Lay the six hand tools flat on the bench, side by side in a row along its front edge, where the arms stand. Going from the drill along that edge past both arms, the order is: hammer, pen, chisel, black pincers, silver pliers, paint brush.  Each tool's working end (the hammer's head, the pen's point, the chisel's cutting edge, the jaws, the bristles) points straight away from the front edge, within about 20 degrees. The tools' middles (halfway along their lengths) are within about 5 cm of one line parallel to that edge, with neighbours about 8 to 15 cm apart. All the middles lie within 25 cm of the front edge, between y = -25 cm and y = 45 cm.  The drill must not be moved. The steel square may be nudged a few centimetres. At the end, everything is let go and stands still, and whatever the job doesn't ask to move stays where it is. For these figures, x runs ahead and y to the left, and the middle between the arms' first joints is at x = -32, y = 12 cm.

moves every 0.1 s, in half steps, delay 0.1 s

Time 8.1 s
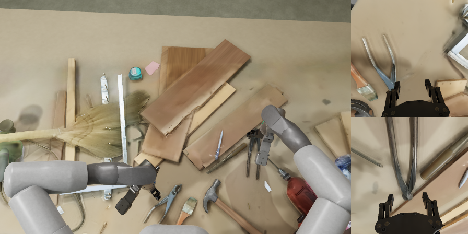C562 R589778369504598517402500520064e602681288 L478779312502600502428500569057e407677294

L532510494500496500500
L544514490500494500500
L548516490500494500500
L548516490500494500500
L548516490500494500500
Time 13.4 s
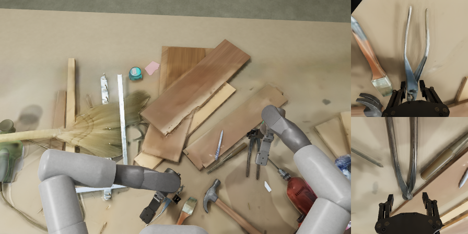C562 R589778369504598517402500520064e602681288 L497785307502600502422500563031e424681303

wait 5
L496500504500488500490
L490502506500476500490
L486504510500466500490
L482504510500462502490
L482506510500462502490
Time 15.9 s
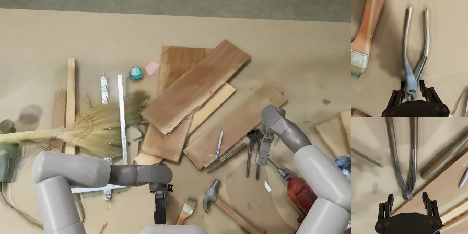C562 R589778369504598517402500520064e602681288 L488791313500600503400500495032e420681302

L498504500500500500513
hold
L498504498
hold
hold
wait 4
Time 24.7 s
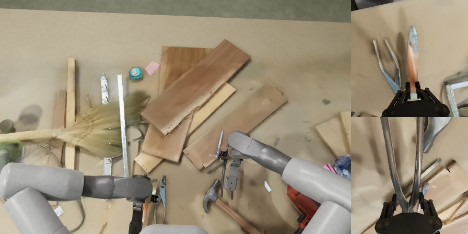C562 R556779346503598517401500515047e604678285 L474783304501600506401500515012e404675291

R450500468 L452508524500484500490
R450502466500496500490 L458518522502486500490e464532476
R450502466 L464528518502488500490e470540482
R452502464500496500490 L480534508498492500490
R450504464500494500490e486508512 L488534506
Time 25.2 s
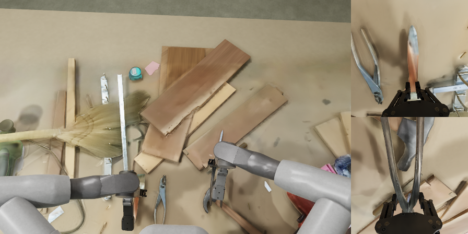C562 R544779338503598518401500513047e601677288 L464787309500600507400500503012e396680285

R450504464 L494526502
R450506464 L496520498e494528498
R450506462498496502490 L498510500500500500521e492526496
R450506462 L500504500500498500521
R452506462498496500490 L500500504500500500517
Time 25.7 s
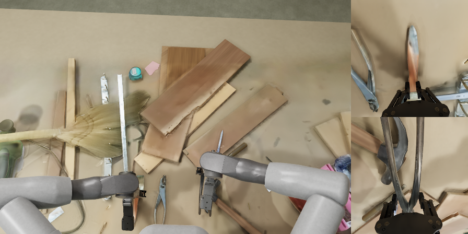C562 R532780330502598518400500510047e596678291 L463791309500600506400500503021e395684285

R450506462
R450504462500496500490e460490518
R450504464e458486516
R456508468500496500490
R460514470
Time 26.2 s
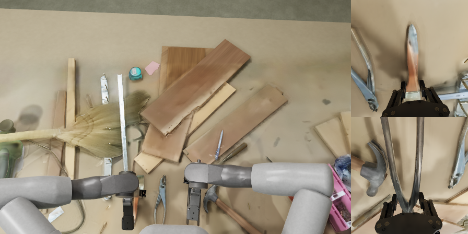C562 R519780322501598518400500507047e588677295 L463791309500600506400500503031e395684285

R476512478
R482520482498496500490
R482528484e470502510
R482530484e468500510 Le496510496
R494524492 Le496510496
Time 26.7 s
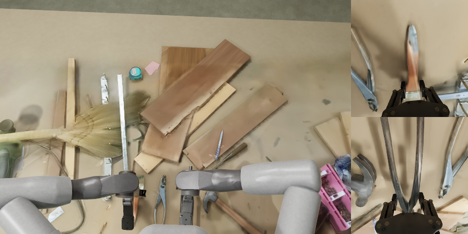C562 R513784317500599517400499505047e582679298 L463791309500600506400500503031e395684285

R498520498
R498522496
R498522496
R500518496
R502516498
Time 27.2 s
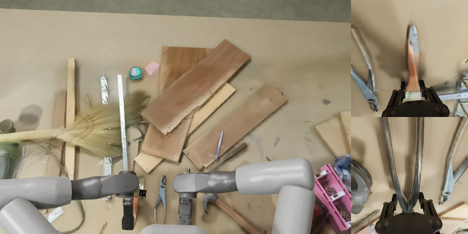C562 R512788316500598517400500505047e579680299 L463791309500600506400500503031e395685285

R502518498
R500516498
R500510496500500500514
R500506498500500500509
R502504498500500500507
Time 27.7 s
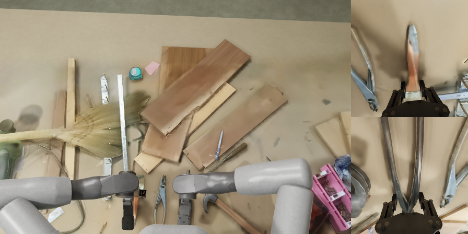C562 R512790316500598518400499505052e578681299 L463791309500600506400500503031e395686285

R502504498
R502504498
R502504496
R502504498
hold
hold
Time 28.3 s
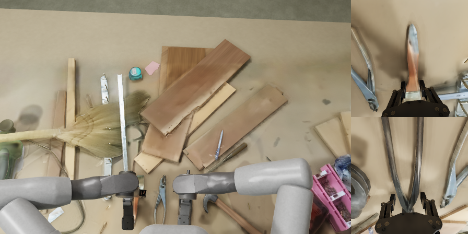C562 R512791316500598518400499505056e578681299 L463791309500600506400500503031e394685284

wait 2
R506474496498496500500 L494476502498496500500
R510448494498492500500 L490450504496494500500
R522436494498482500486 L486432512492492500500
R534442490496472500486 L482428516490490498500
R544462486496468500491 L480434522492488498500
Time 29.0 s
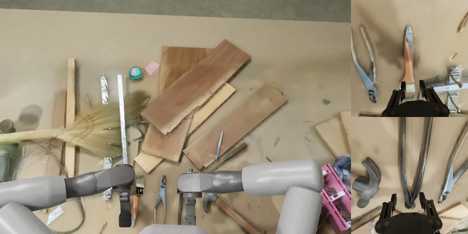C562 R515783314499599514400500495047e583676297 L460782309499600500400499498031e392682281

R548480484494464500500 L482440520492488500500e498458486
R554494478492464498500 L484444518492490500500e504454490
R554496480494464496500 L480444518492492500500
R554496478494464496500 L482448514492492500500
R554496480494464496500 L484448514492490498500
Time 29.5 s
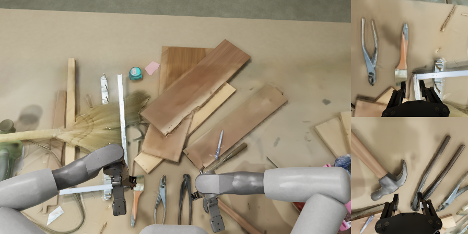C562 R528779308497600508408500462042e595671290 L455768312500600490401499489031e391674277

R554496480494464496500 L488456514494492498500e506464488
R548496480494466496500 L490466514496494498500e510460492
R530498488496480498500e532514482 L490480506
R526498490496484498500e528518484 L496492504
R524498488496480498500
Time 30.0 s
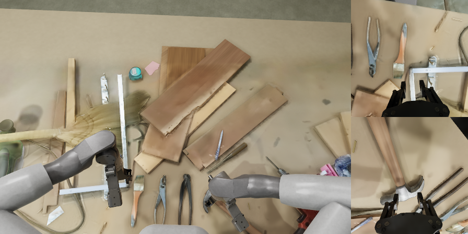C562 R539779304499600502421500438042e604671284 L453759315502599486401500484031e392668275

R520498488498482498500
R516498490498486500500 Le508482500
R510498494498492500500 Le508482500
R510498496498494500500
R510498494500490498500
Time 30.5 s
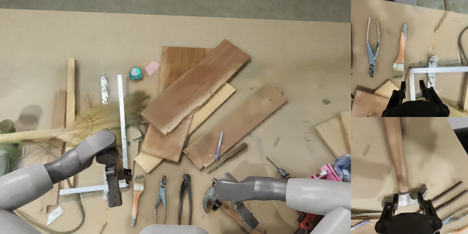C562 R544779302500600500430500429042e608673281 L453759315502599486401500484031e393666275

R512498494498490498500
R510498492498490500500
R508498496500492500500
R504498498e498490498
Re496488502
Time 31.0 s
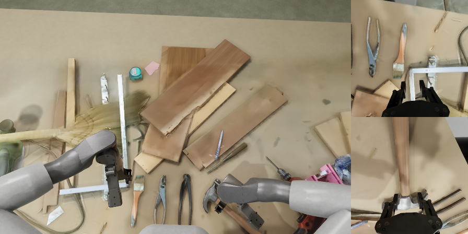C562 R547779300501600499435500424042e610673279 L453759314502599486401500484031e393666275

R500498504
hold
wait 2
R498512510
R498526516
R498538512
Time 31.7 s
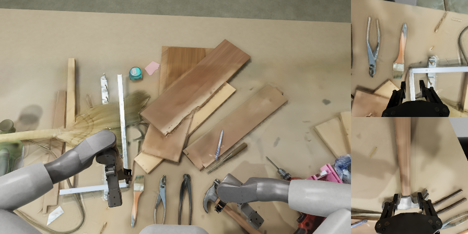C562 R546779301501600500436500423042e609672280 L453759314502599486401500484031e393666275

R498544508
R500542502
R502538496
R502528494
R500520496
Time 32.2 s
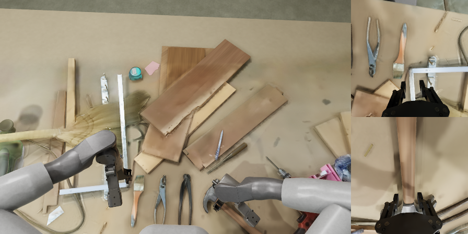C562 R546789304501600500436501423042e607678283 L453759314502599486401500484031e393666275

R500510498498502500460
R500506498498502500460
R502504498500500500472
R502504498500500500475
R502504498500500500475
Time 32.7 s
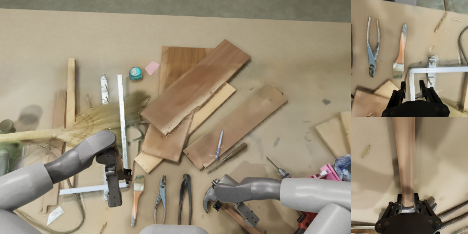C562 R546791303501600499436500423026e606679284 L453759314502599486401500484031e393666275

R502504498500500500475
R502486498
R502468498
R500452502
R498444508
R496462508
R496482508
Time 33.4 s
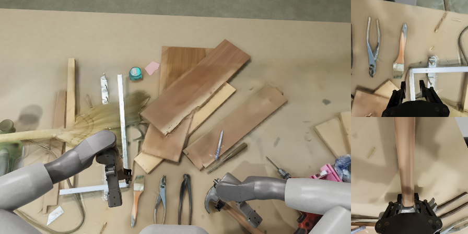C562 R547783302501600498436500423026e608675282 L453759314502599486401500484031e393666275

R498494504
R498494504
R498494504
R498494504
R498496504
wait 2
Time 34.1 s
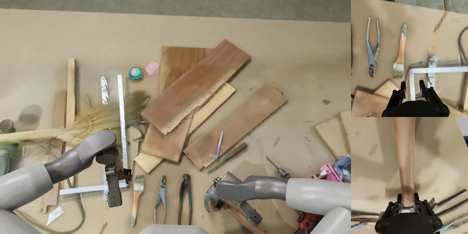C562 R546782303501600499436500423026e608674281 L453759314502599486401500484031e393666275

hold
R514500508500510500490
R528502514500520500490
R544504522500528500490
R550504524500532500490
R554504526500534498490
R554504526500534498490
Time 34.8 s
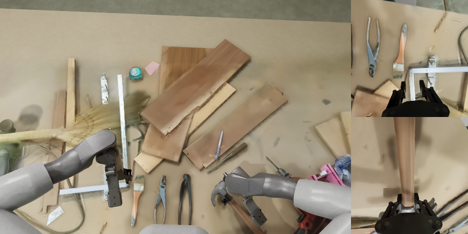C562 R555782307501600498422499438026e613674276 L453759314502599486401500484031e393666275

R554504526500532500490
R554504528500532500490e528520472
R552504526500534500490e526522472
R550506524500534500490
R550506522500532500490
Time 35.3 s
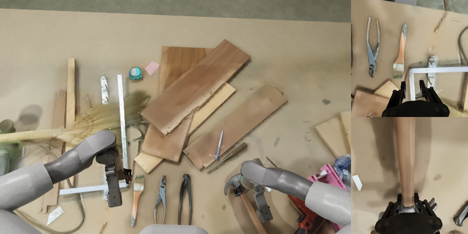C562 R567782313500600498407500463026e618677270 L453759314502599486401500484031e393666275

R554506524500532500490
R552506524500534500490
R550508526500532498490e514522484
R534506516500520498490e512522488
R522514510500514500490
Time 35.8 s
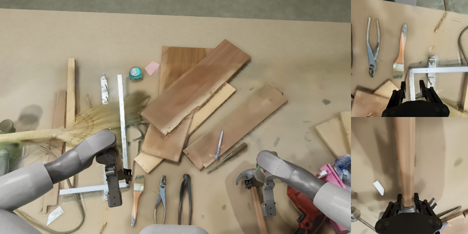C562 R580783319501600498401500489026e621679266 L453759314502599486401500484031e393666275

R520518506500514500490
R522518510500514500490
R516520504498508500490
R510520500498506500490
R506520498
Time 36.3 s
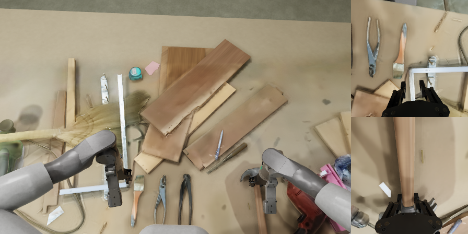C562 R584787321500600498400500498026e622681266 L453759314502599486401500484031e393666275

R504520498
R504514498e502514498
R502514498e502514498
R500516500
R502512498
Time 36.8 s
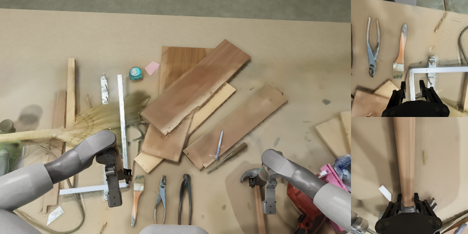C562 R584790321500600498400500499026e622684266 L453759314502599486401500484031e393666275

R500506500500502500517
R500504500500502500517
R500504498500500500514
R500506496
R500506496
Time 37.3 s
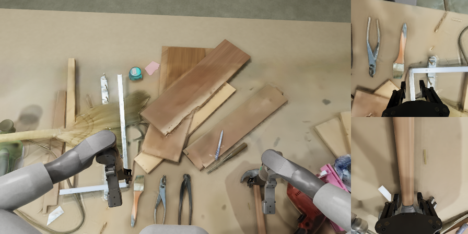C562 R584790322500600499400500500041e622684266 L453759314502599486401500484031e393666275

R500504496
R500504496
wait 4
R496474504
R492446510500502500500
R484436528504504500479
R476442540506504500479
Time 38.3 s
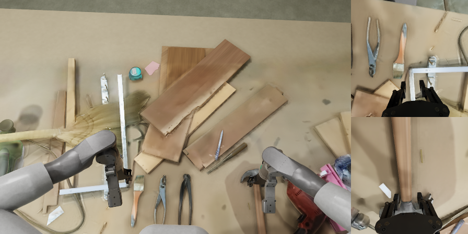C562 R583785322500600497400500501038e621682267 L453759314502599486401500484031e393666275

R468464548506506500487
R466480552506506500500
R464492550506506500500
R464496550504508500500
R464500548504508500500
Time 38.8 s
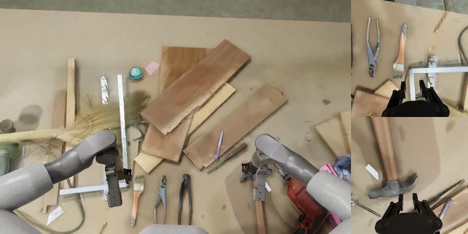C562 R575779333500600502400500507021e616679274 L453759314502599486401500484031e393666275

R464498550504506498500
R464498546504506498500
R464498548504506500500e468516534
R464500548504508500500e468518532
R462500548504508500500
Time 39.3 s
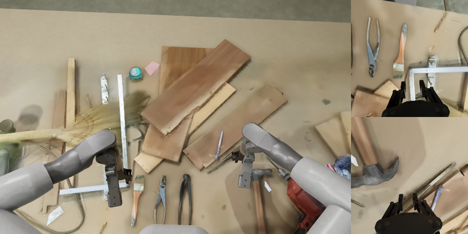C562 R566779345501600505401500513021e607680283 L453759314502599486401500484031e393666275

R462498548504506500500
R462498548504508500500
R464500548504508500500
R466500544502506500500
R478498528
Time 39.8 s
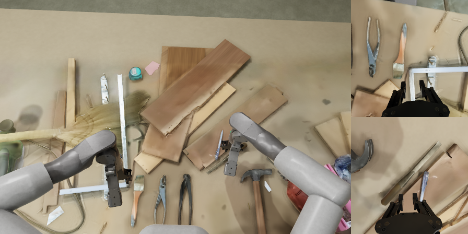C562 R557779357501600508402500519021e597683291 L453759314502599486401500484031e393666275

R482498522502504500500
R482498524
R480498524502504500500
R484498518
R490498512
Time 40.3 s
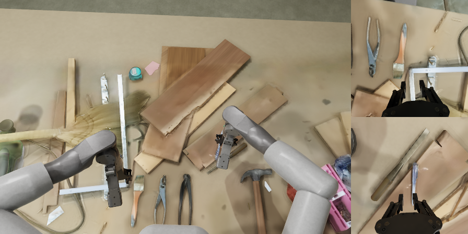C562 R552779363502600509403500522021e591684295 L453759314502599486401500484031e393666275

R492498510
R492498510502502500500
R490498512
R488498512
R490498510500502500500
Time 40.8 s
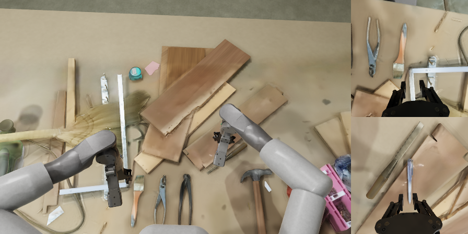C562 R550779366503599510403500524021e588685296 L453759314502599486401500484031e393666275

R494498506
hold
hold
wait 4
R500518500500502500500
R502536500
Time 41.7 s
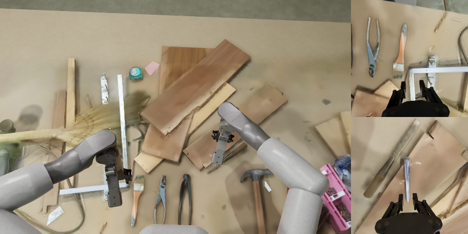C562 R549779367503599510403500525021e586686297 L453759314502599486401500484031e393666275

R502546498500504500500
R504546498
R502536498
R502526500
R502514500500500500479
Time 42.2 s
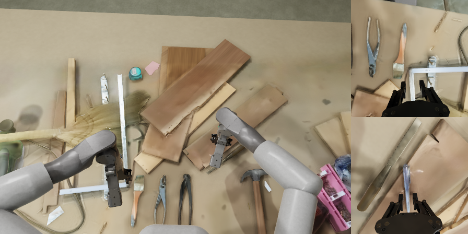C562 R549788367502599510404500526021e584690298 L453759314502599486401500484031e393666275

R504508500500500500479
R504504500500500500490
R504504500500500498492
R504488500500500498492
R504472500500500498492
